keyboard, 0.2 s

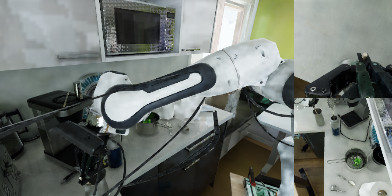R -198 396 321, -30 90 -31, -86 -11 50, 6. Camera 586, 0 36 93, 100 1 0

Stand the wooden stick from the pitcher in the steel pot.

> a1 r25 s4 x6
